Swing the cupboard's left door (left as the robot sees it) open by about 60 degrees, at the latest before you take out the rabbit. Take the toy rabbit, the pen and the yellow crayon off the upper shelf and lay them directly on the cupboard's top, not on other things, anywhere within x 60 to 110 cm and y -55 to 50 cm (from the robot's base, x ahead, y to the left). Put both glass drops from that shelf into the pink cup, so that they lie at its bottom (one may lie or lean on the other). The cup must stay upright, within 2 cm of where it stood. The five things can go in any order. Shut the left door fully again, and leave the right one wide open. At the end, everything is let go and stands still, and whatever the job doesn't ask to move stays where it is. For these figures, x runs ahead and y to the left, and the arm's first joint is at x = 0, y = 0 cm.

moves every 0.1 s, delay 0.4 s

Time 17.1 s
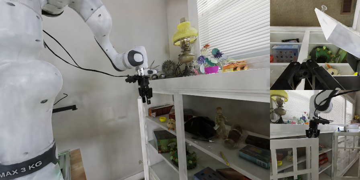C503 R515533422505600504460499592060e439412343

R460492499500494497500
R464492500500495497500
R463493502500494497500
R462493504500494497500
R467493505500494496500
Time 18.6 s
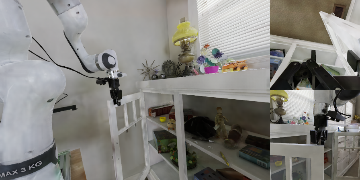C503 R467532430503600503445499583060e427409330

R492494508501498497500
R494494508500498498500
R496494507500498498500
R497494507500498498500
R497494508
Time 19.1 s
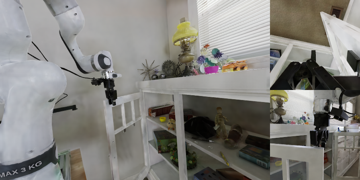C503 R459532433504600503442499582060e426409330

R497494508
R499495507
R502495507
R505495506
R506495505
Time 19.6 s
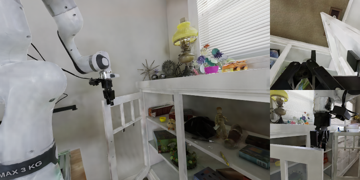C503 R455532434504600504441499581060e426409331

R506495505
R506495505
R506495505
R506496504
R505498501
R505500499
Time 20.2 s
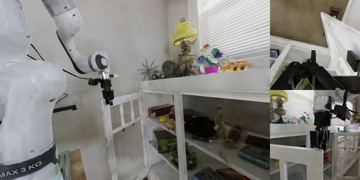C503 R454532434504600504441499581060e425409331

R503502498
R502502498
hold
hold
hold
